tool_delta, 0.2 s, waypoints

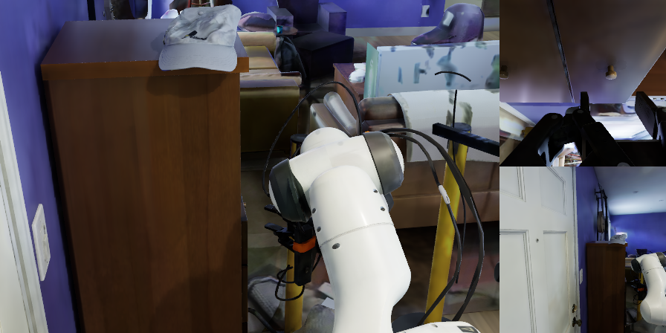R 51 814 1371, -78 4 63, -3 -100 3, 50. Camera 749, 0 44 90, 100 0 0

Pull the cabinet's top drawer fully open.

R492503505496493500501
